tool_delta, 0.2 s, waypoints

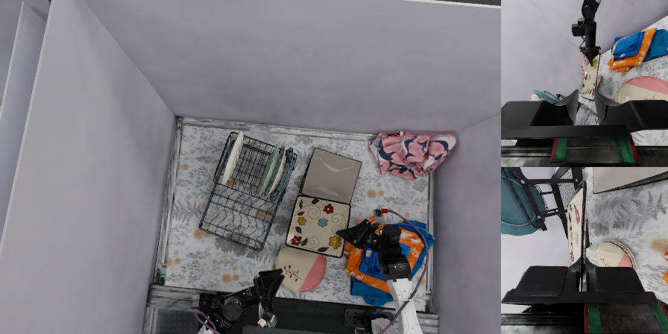R 330 1312 -48, -63 60 49, 50 80 -33, 6. L 98 1221 -190, 94 -6 33, 26 73 -62, 33. Camera 1533, 0 99 15, 100 0 0

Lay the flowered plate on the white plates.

R606518541504503490494 L475426475514485464499
